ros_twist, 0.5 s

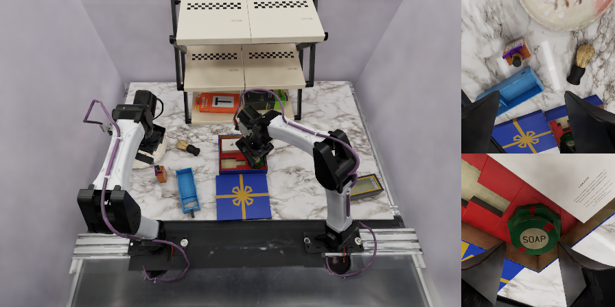R 311 -55 50, 15 13 -98, 61 -79 -1, 59. L 273 312 183, 21 29 -93, 95 -27 13, 75. Camera -179 54 929, 51 -1 -86, -1 -100 0

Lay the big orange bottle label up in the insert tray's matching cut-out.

right_twist: {linear: {x: -0.001, y: 0.000, z: -0.003}, angular: {x: 0.01, y: 0.01, z: 0.00}}
right_gripper: {position: 0.059}
left_twist: {linear: {x: 0.000, y: 0.002, z: -0.138}, angular: {x: -0.08, y: 0.11, z: 0.36}}
left_gripper: {position: 0.076}
